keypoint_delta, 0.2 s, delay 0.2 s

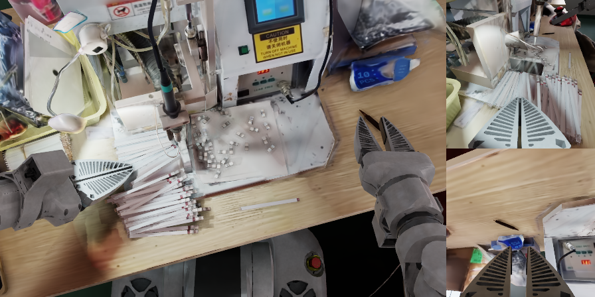R 259 738 305, 1 55 84, -100 0 2, 30. L -174 785 236, 65 64 42, 54 0 -84, 1. Camera 798, 0 94 33, 100 0 0

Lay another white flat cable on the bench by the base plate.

R500500500504500500495500500 L488494492497500504502500497
